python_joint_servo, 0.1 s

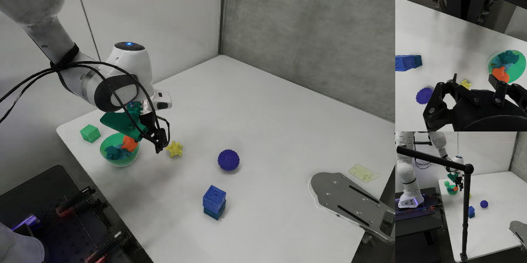R joints 9 15 1 -147 2 160 -6, 434 76 166, -3 2 -100, -24 97 2, 88. Camera 193 -396 705, 52 51 -68, 70 -71 0
arm.servo_j([0.158, 0.263, 0.009, -2.565, 0.043, 2.794, -0.101])
arm.gripper.move(0.088)

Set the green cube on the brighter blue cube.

arm.servo_j([0.239, 0.248, 0.011, -2.581, 0.011, 2.822, 0.014])
